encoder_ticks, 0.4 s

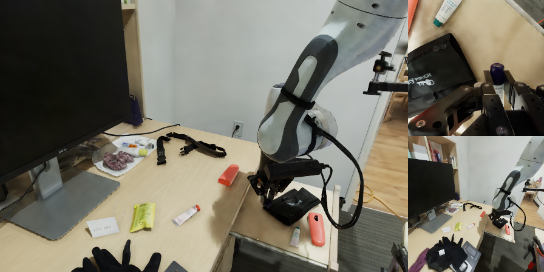R joints -31 38 1 -127 -4 167 17, 454 -259 7, -1 0 -100, 67 74 -1, 18. Camera 262 384 536, 49 -74 -46, -82 -57 5
1696,2482,2061,599,2004,3943,2245,18

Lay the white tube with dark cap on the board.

1690,2554,2063,636,1991,3977,2223,0
